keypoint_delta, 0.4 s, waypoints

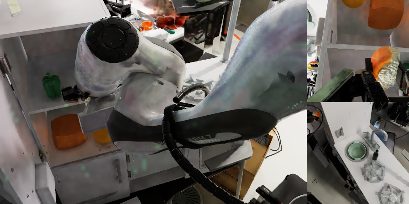R -159 444 523, -31 77 56, -89 -2 -45, 31. Camera 737, 0 67 74, 100 0 0

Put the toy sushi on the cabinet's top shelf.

R455514554482494496537496526
